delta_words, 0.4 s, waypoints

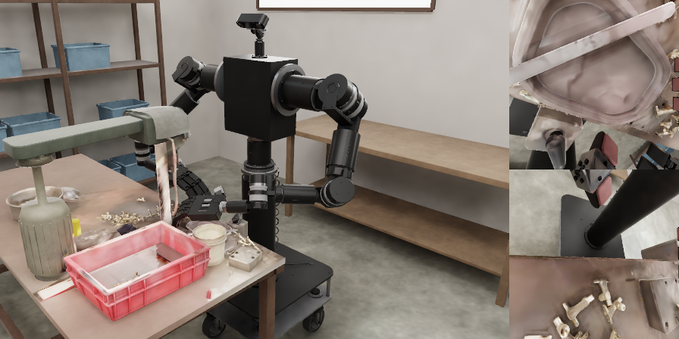R -306 851 2021, 95 18 26, 13 52 -85, 117, tips -37 84 168, 65 209 226, 63 236 200, 60 255 168. L -193 854 1737, -13 11 99, 72 -67 17, 117, tips -31 -93 164, 52 -217 211, 47 -242 185, 46 -261 153. Base. Camera 924, 0 34 94, 100 0 0

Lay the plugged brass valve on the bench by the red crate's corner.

R right 0 tipaway 0t500500499i500500500m500500500r499500500 L left 5 down 10 near 5 tipnear 4 ccw 4 tipleft 3 close 1t500500500i500500500m500500500r500500500 B500500500
